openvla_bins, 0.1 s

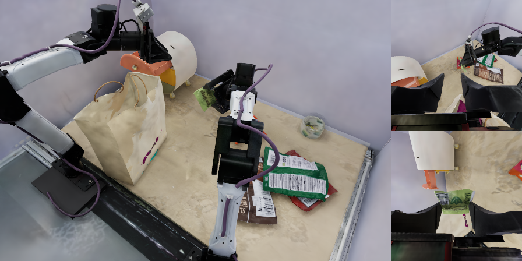R 55 -131 956, -34 -23 91, 45 81 37, 70. L -97 -257 847, 94 -11 33, 32 65 -68, 44. Camera 819, 0 -68 -73

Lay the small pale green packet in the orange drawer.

117 115 121 134 118 151 195 128 128 128 128 128 128 127
